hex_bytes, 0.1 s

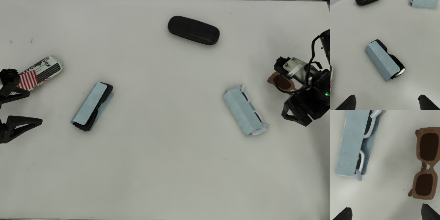R 314 611 321, -16 97 19, 76 0 65, 79. L -298 575 295, 71 58 41, 51 -1 -86, 77. Camera 712, 0 89 45, 100 0 0

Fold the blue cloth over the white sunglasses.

done
